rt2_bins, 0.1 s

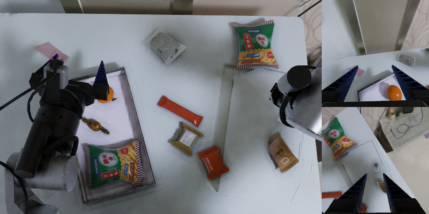R 434 -253 81, 27 -17 -95, -54 -84 0, 50. L 534 232 107, 95 -12 -28, -13 -99 -3, 103. Camera 189 38 913, 28 0 -96, 2 -100 0

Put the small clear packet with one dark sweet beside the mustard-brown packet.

0 129 126 127 129 129 124 135 128 128 128 128 128 128 0
